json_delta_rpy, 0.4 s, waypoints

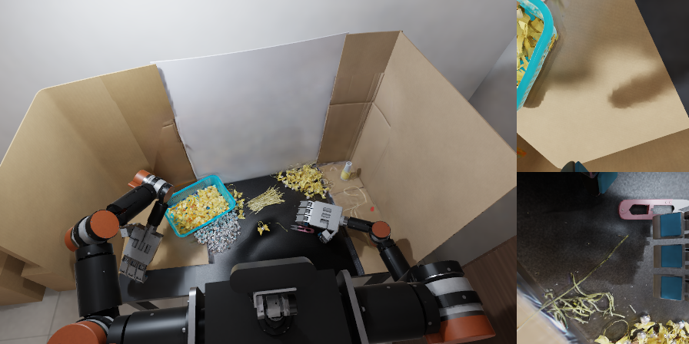R 418 -245 35, 18 -18 -97, -85 -52 -6, 54, tips -99 -58 141, -109 -126 141, -84 -144 139, -57 -160 136. L 397 482 142, 59 0 -81, -81 1 -59, 145, tips -104 35 147, -157 205 127, -127 221 126, -94 234 127. Camera -110 30 1285, 57 -4 -82, -10 -99 -2

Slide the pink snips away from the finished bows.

{"right": {"position": {"x": 17.5, "y": 27.2, "z": 2.4}, "rotation": {"roll": 8.4, "pitch": 8.4, "yaw": -9.0}, "grip": 0.40, "thumb": {"thumb_x": -0.5, "thumb_y": -0.4, "thumb_z": -0.2}, "index": {"index_x": 0.3, "index_y": 0.4, "index_z": -0.1}, "middle": {"middle_x": 0.2, "middle_y": 0.3, "middle_z": -0.1}, "ring": {"ring_x": 0.2, "ring_y": 0.4, "ring_z": -0.1}}, "left": {"thumb": {"thumb_x": -0.1, "thumb_y": 0.1, "thumb_z": 0.0}}}
